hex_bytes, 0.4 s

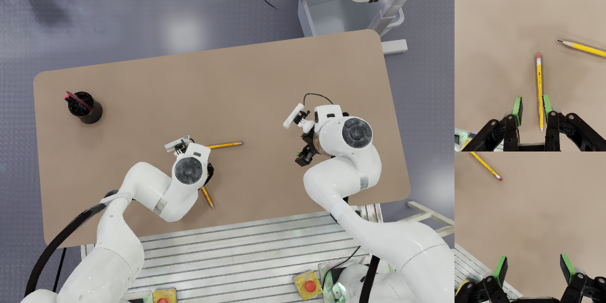R 240 1328 242, -14 98 10, 60 0 80, 80. L -107 1443 151, -4 100 4, 87 1 49, 32. Camera 1494, 0 99 16, 100 0 0

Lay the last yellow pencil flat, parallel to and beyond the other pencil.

8008008008008008000037788458187E07AA8249A6
